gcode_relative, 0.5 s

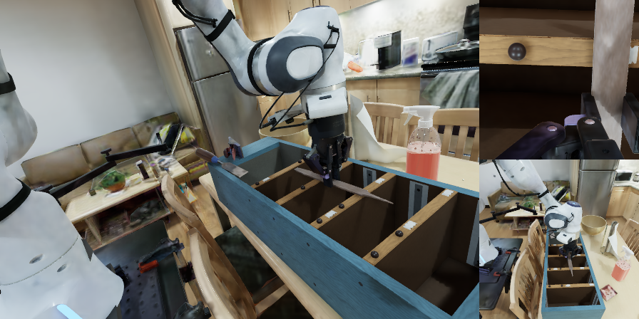R 548 -120 183, 0 -1 -100, 100 -3 0, 21. Camera 164 -440 483, 42 82 -39, 81 -53 -24

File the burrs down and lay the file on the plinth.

G91 G1 X0.6 Y0.4 Z0.4 A0.0 B0.0 C-0.2 S0.0
